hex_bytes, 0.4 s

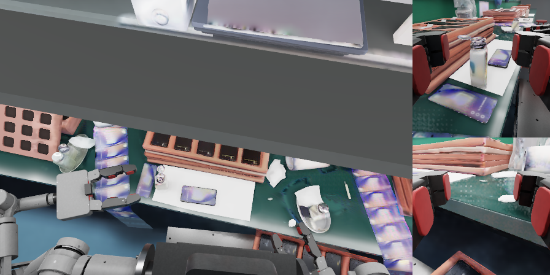R 365 1137 71, -36 5 93, 93 3 36, 106. L -277 1025 253, 96 13 23, 23 6 -97, 106. Camera 1171, 1 91 41, 100 -2 0

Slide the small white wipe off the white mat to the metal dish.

79D8437CC8427CF7D700080080080080080080000F
